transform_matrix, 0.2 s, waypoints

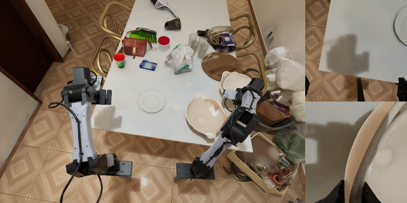R 429 -504 105, 46 -14 -88, 85 -20 48, 19. L 274 278 306, 47 1 -88, 2 -100 0, 94. Camera -117 22 961, 50 0 -86, 3 -100 2
right matrix: 0.247 0.854 0.458 0.429 0.969 -0.203 -0.142 -0.504 -0.029 0.479 -0.878 0.105; gripper: 0.019
left matrix: 0.883 0.019 0.468 0.274 0.017 -1.000 0.008 0.278 0.468 0.001 -0.884 0.306; gripper: 0.094

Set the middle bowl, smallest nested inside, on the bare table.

right matrix: 0.174 0.873 0.455 0.423 0.970 -0.231 0.073 -0.465 0.169 0.429 -0.888 0.066; gripper: 0.000
left matrix: 0.884 0.020 0.467 0.274 0.019 -1.000 0.008 0.278 0.467 0.002 -0.884 0.306
